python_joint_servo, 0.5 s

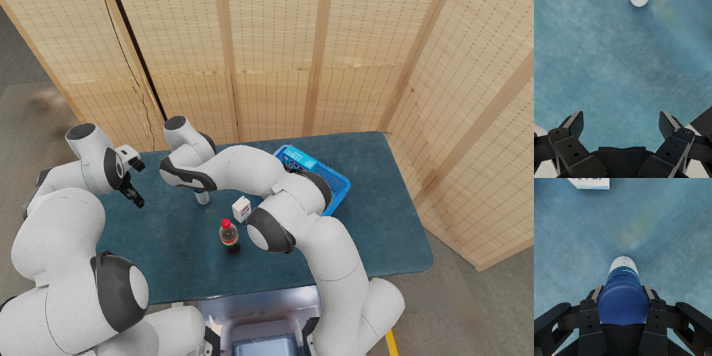R joints 33 39 8 -81 -7 121 133, 564 207 161, 1 0 -100, -70 71 -1, 42. L joints 12 -14 6 -137 2 123 15, 437 392 277, 0 0 -100, -68 -73 0, 85. Camera -97 -27 1148, 55 -3 -83, -7 -100 -1
right.servo_j([0.576, 0.686, 0.145, -1.422, -0.115, 2.107, 2.316])
right.gripper.move(0.042)
left.servo_j([0.208, -0.237, 0.107, -2.390, 0.027, 2.151, 0.262])
left.gripper.move(0.085)

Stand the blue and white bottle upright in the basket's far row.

right.servo_j([0.481, 0.349, 0.152, -1.711, -0.056, 2.051, 2.215])
right.gripper.move(0.002)
